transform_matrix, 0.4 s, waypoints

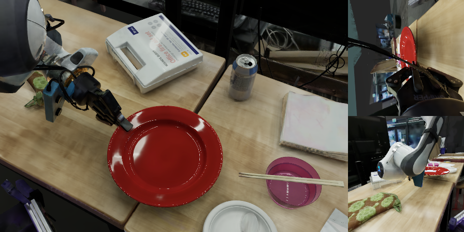R 358 195 72, 23 -91 -34, -8 33 -94, 6. Camera 142 -252 719, 39 48 -78, 78 -63 0
matrix: -0.971 -0.076 0.228 0.358 -0.241 0.333 -0.912 0.195 -0.006 -0.940 -0.342 0.072; gripper: 0.006

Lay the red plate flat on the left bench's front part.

matrix: -0.819 -0.186 0.543 0.256 -0.574 0.262 -0.776 0.309 0.002 -0.947 -0.321 0.071; gripper: 0.000
